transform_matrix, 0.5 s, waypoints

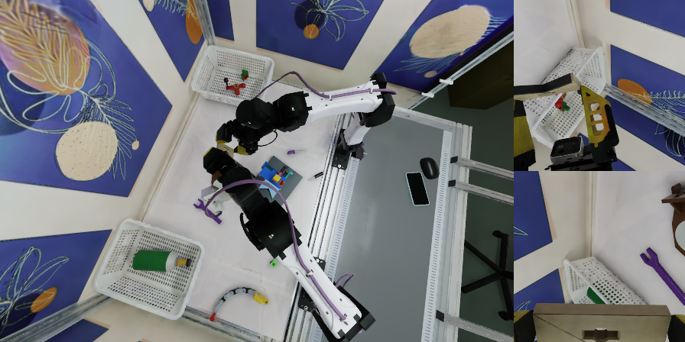R 458 -67 260, 67 39 -64, -68 -5 -74, 67. L 427 5 349, 69 -53 -49, 55 -5 83, 93. Camera 293 115 847, 8 -22 -97, -95 -31 -1
right matrix: 0.319 -0.675 0.665 0.458 -0.920 -0.053 0.387 -0.067 -0.226 -0.736 -0.638 0.260; gripper: 0.067
left matrix: 0.465 0.552 0.692 0.427 0.848 -0.053 -0.527 0.005 -0.254 0.832 -0.493 0.349; gripper: 0.093

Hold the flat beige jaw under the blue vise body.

right matrix: 0.347 -0.606 0.716 0.457 -0.899 0.003 0.438 -0.058 -0.268 -0.796 -0.543 0.304; gripper: 0.026
